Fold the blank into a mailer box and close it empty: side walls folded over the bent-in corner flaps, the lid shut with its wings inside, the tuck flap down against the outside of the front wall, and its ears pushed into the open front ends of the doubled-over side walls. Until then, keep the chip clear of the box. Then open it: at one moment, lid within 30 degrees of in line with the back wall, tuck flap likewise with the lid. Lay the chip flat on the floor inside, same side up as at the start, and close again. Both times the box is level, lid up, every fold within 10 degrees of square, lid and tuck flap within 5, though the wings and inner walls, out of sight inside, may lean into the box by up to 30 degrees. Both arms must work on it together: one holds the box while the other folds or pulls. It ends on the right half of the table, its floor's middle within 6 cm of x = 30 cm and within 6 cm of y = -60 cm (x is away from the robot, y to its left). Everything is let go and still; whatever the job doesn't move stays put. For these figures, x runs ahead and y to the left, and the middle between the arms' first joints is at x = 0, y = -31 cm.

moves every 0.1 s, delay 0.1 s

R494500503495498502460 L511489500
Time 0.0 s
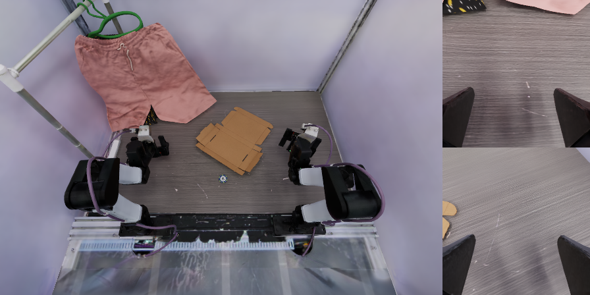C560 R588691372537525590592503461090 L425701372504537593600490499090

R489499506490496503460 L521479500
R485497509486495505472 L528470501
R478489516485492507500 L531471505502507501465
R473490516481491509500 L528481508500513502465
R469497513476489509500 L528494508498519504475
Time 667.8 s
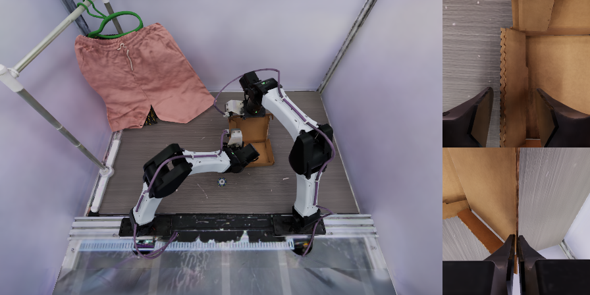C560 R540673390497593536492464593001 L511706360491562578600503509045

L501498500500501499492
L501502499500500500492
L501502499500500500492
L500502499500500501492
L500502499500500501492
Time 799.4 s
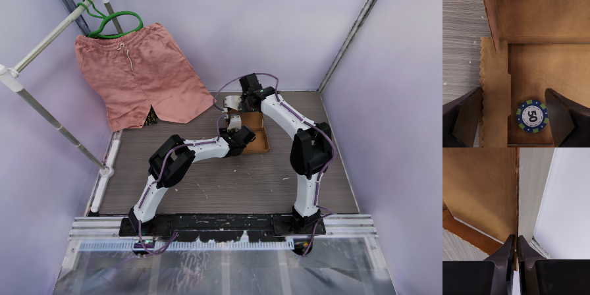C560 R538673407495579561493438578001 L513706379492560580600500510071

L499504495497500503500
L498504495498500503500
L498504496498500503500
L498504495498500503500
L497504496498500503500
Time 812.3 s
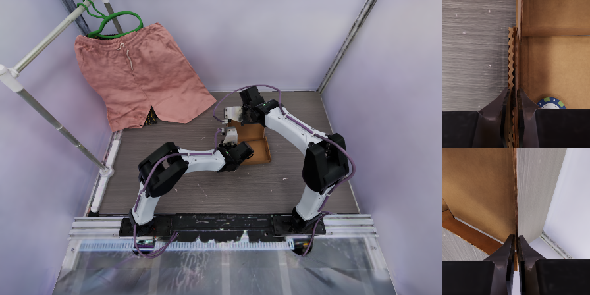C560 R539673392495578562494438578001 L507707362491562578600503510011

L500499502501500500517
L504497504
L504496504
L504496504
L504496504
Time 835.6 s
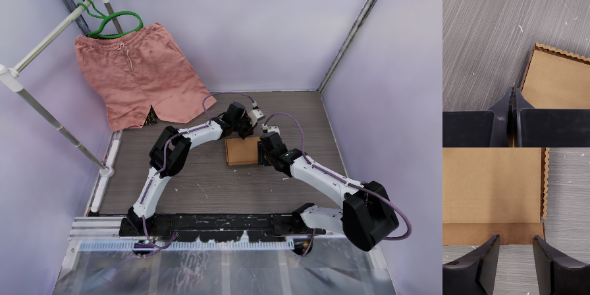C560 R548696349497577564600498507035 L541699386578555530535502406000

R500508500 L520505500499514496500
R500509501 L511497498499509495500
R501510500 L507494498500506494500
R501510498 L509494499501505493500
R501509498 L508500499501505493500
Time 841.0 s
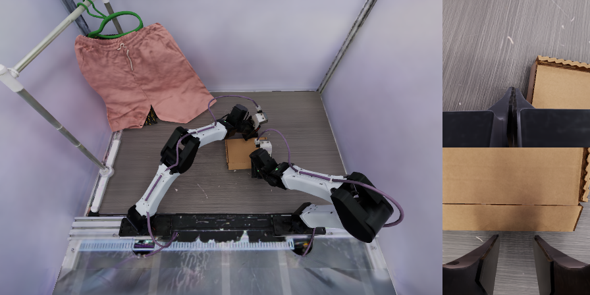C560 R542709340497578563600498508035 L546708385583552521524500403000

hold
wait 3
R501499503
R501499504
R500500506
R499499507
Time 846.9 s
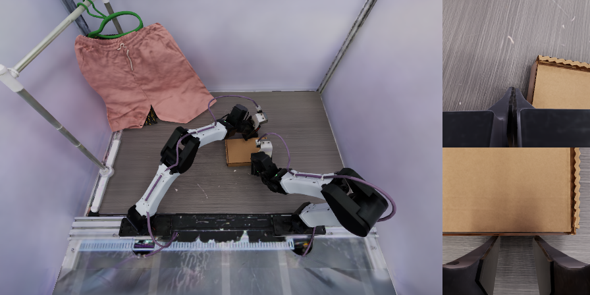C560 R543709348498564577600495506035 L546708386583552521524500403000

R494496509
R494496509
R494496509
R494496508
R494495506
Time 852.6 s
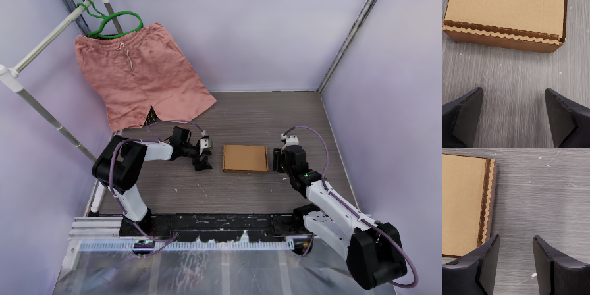C560 R563697346496563577600499507035 L489707350586550505509494401070

L501487508507502495500
L501487508507501495500
L501488508506501495500
L502491506505501496500
L502495503503501498500
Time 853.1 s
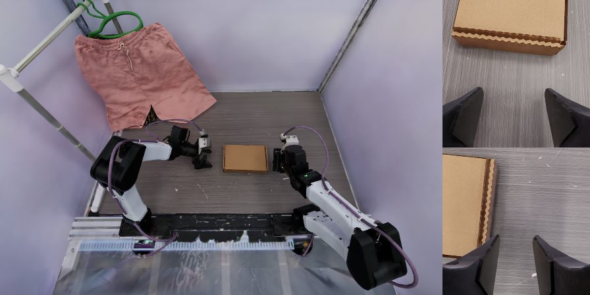C560 R563697346496563577600499507035 L489704352589546507508499400070

hold
hold
hold
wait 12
L492503487499503500500
L487505477499506500500
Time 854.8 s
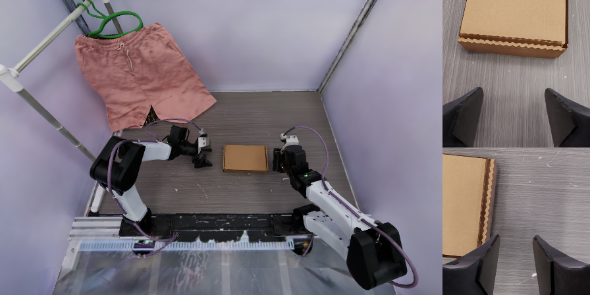C560 R563697346496563577600499507035 L489704352589545507508500400070

L484506470499509500500
L488502475500508499500
L490501479500507498500
L491501480500506498500
L491501482499505498500
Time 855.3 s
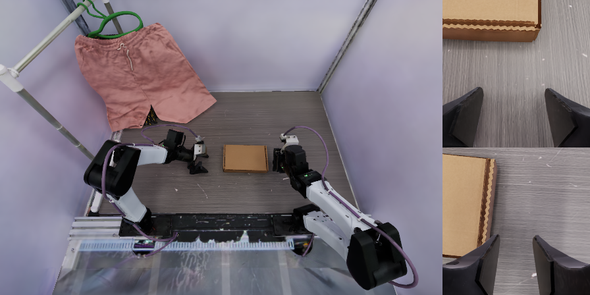C560 R563697346496563577600499507035 L484706344588547501501500400070

L492500485499505498500
L494499486499504498500
L494499487498504498500
L494500486498504498500
L496499489498503498500
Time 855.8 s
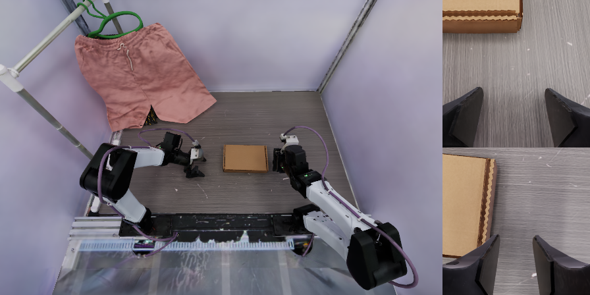C560 R563697346496563577600499507035 L481706340588547498497501400070

L498499493498501498500
L500498497
L501498499
L501498499
L501498499
L501498499498500498500
L501498499
L501498499
L501498499
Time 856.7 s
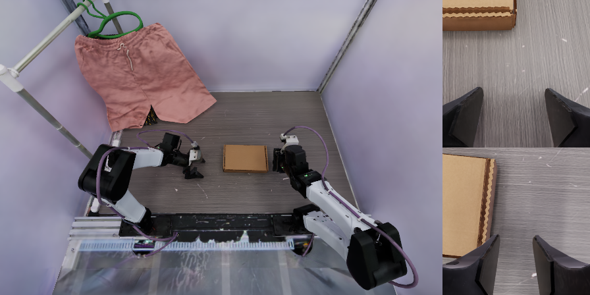C560 R563697346496563577600499507035 L480706339588547497497500400070

hold
hold
hold
hold
hold
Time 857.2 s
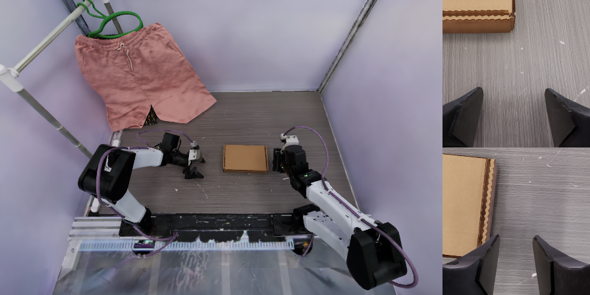C560 R563697346496563577600499507035 L481705339589546497497499400070

hold
R496500504492503499540 L502499501500492501460
R493501507485505499540 L505496502499485503460
R488496514481506499538 L506495502499478505460
R486489519482506499512 L508491507501474507469
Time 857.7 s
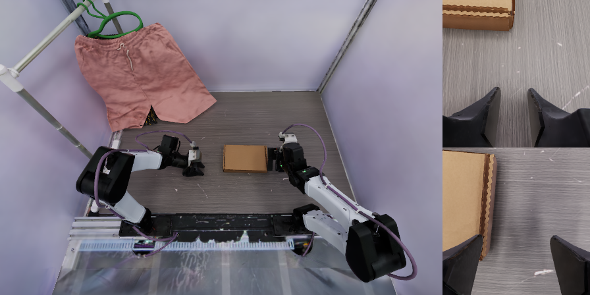C560 R561700348498573568600499504078 L481705336588547502505495400027

R486485518483507499508 L508492508502472508474
R487484517483507498500 L505495508501472508490
R487487515481507498500 L503497507501471508500
R487489513480506497500 L502497507501471508500
R483494513479504498500 L501497506501471508500
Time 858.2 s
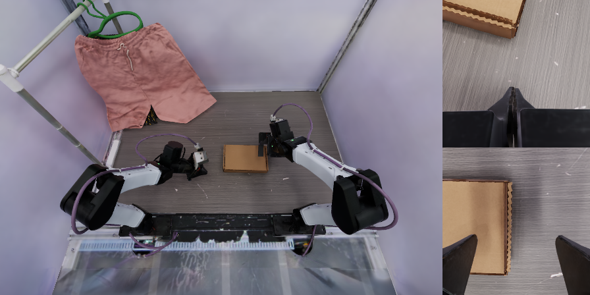C560 R555696358501585552600500497085 L485703333581554522530494405000

R477498513478502498500 L501496506502471508500
R473502512476500499500 L499496506502471507500
R471503510475500499500 L497497505501470508500
R471502508474500499500 L505501505499470509500
R472500506474500499500 L514504505497470511500
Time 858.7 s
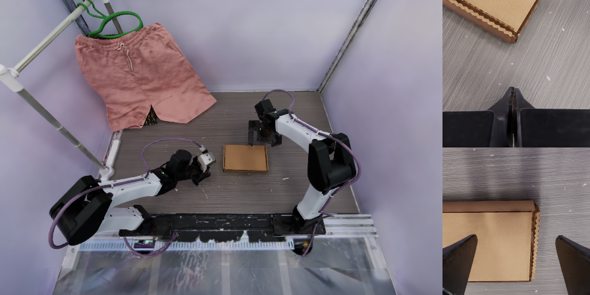C560 R544697369503595530600498495085 L488701330569560540553496415000

R472500507474499499500 L524503507496471511500
R472499506475499499500 L529499510497471511500
R476502500476499499500 L528499510497471511500
R481504491478499499500 L526500508497471512500
R485505485479499499500 L527500507497472511500
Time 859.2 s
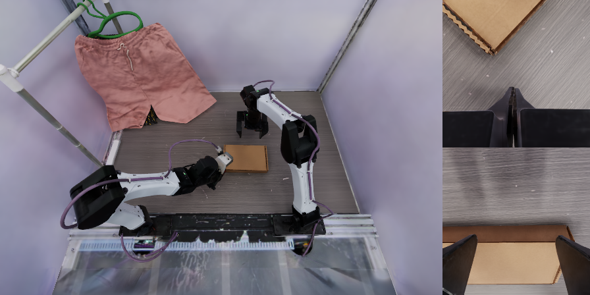C560 R533701381502599510600499496085 L502702327551572546571495430000

R486505485480499499500 L528500506498473511500
R489501490487499499500 L524503509499473509500
R493498491492499500500 L520507512500474508500
R497498487495499499500 L516511516500475508500
R497499489497499500500 L514511517501477507500
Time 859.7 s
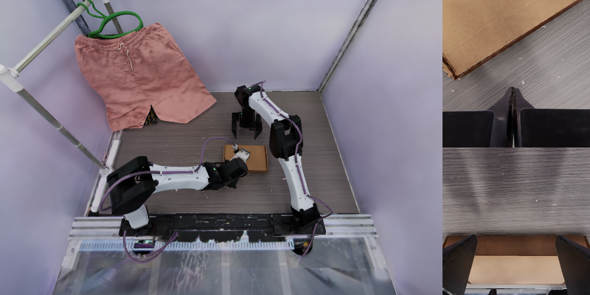C560 R529706381501600499600499496085 L516705328532581549587496450000

R498500490 L511506514503482506500
R498504489497499499500 L505500510505489504500
R497505490 L502495507507495503500
R497507490 L502494510508498502500
R498507490 L503494513508498502500
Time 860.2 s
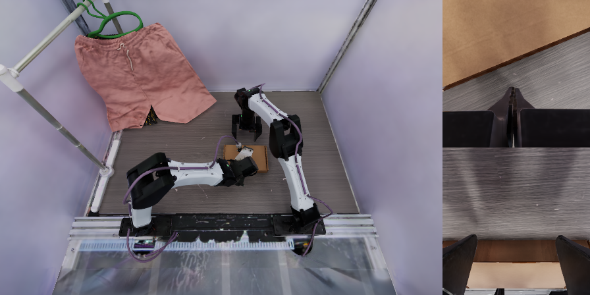C560 R530710380502600497600498496085 L519708329524583549592496461000

R497502492 L503495514508498502500
R497496492499499500500 L503496517508498502500
R497494490 L503497519508498502500
R498494490 L503497518508498502500
R498494488 L502496517508498502500
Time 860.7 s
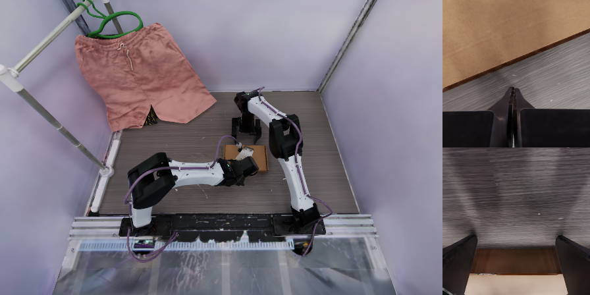C560 R529713379501600497600498496085 L519708330524584549592497461000

R498494486 L503495516508498502500
R499494485497499499500 L503494515508498502500
R499494486497499499500 L503494515508499502500
R499494488496499499500 L502495514508499502500
R499494488496499499500 L500496513508498502500
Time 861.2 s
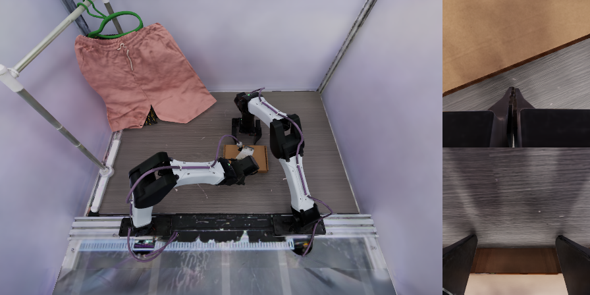C560 R529713378501600498600499496085 L520708331524583550592497461000

R499494488496499499500 L500496511507498501500
R499494488497499499500 L500497508505498501500
R498494489497499499500 L501497505503499500500
R499495490 L501498502
R500495493
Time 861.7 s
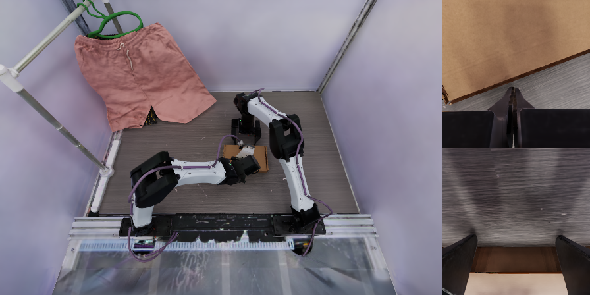C560 R529713376502600496600498497086 L520707334522580556593501462000

R502495497
R503495500 L500501498
R502495502 L500501498
R502496503 L500501498
R501496503 L500501498
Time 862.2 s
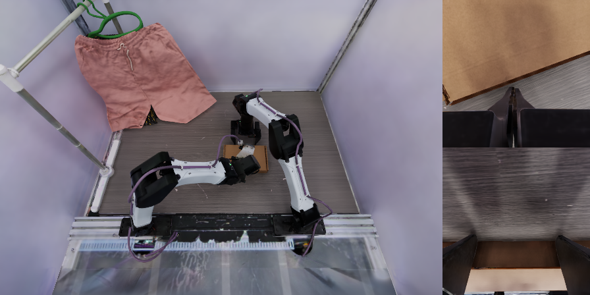C560 R529712375503600493600497498086 L520707334522580556593501462000

R501496504 L500501498
R500496503
R500496503
R500497503
R500498502
R500500502
hold
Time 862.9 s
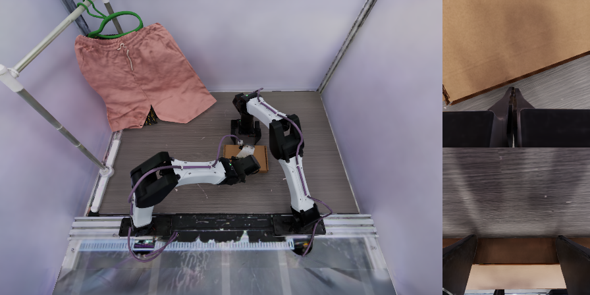C560 R529711375502600494600498498086 L520707334522580556593501462000

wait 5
L499501500
L499501502
L499501503
L499501504
L499501505
L499501506
L499501507
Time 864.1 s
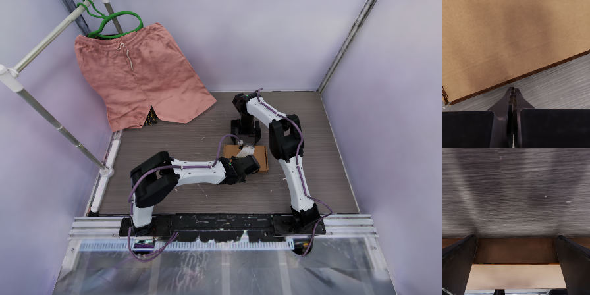C560 R529711375502600494600498498086 L520707334522580555593500462000

L500501507
L500501507
L501501507
L502500508
L502500508
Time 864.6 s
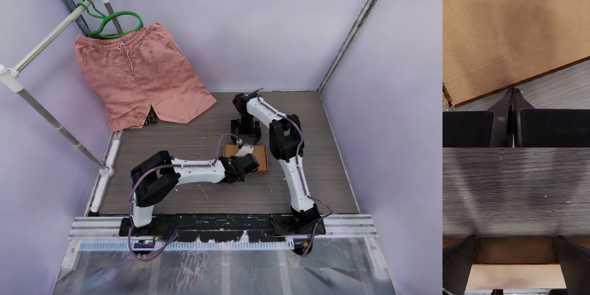C560 R529711375502600494600498498086 L519708335521581555593501463000

L503499508
L503498509501501500500
L504497509
L504497510
L504497510
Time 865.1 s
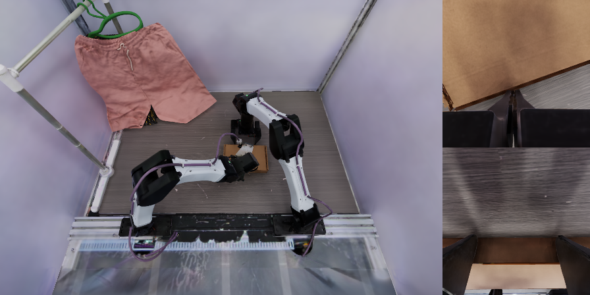C560 R529711375502600494600498498086 L519709337521581555593501463000

L504497510
L504496509
L504496508
L504496507
L504496507
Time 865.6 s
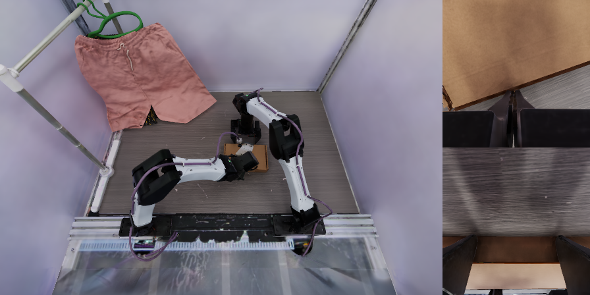C560 R528711375502600495600498498086 L519709337521581554593501462000

L504496507
L503496507
L502496506
L501497505
R501500497 L501498503
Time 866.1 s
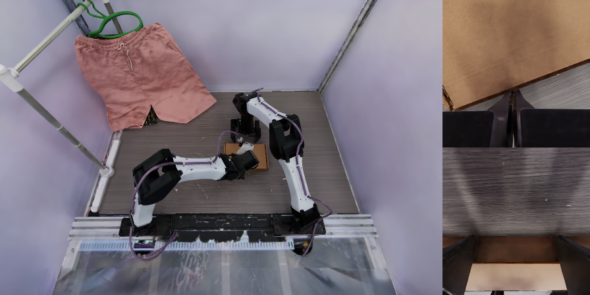C560 R528711376502600496600498497086 L520708338522581555592501462000

R501500497 L501498502
R501500497 L501498502
R501500497 L501498502
R501500497 L501499502
R500500496
R500500496
R500500496
R501500497
R501500497
R501500497
R501501497
R500501497
R500501497
